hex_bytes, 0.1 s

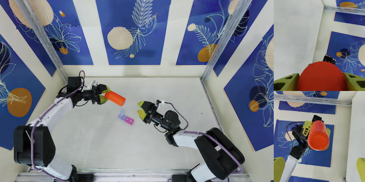R 5 635 393, -85 -9 52, -4 99 11, 89. L -168 613 475, 89 33 32, 27 -94 23, 50. Camera 860, -1 78 63, 100 1 0

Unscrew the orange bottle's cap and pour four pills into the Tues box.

8038048108057E78080657FE7FA8047FF804808952
